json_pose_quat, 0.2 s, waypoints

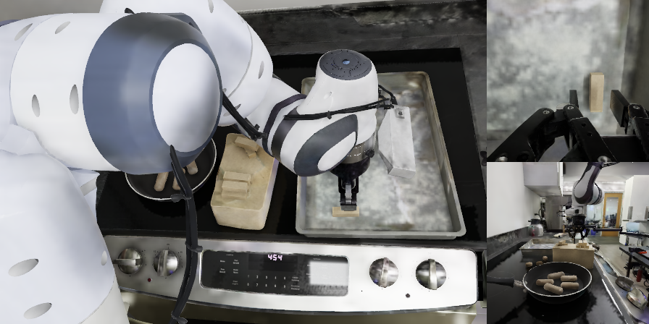R 495 -199 53, 1 -1 -100, -100 -2 -1, 40. Camera -4 -208 872, 56 22 -80, 14 -98 -17
{"arm": {"position": [0.495, -0.199, 0.053], "rotation": [0.003, 0.715, -0.699, 0.008], "gripper": 0.040}}

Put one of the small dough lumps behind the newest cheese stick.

{"arm": {"position": [0.526, -0.156, 0.120], "rotation": [0.002, 0.645, -0.764, 0.001], "gripper": 0.047}}
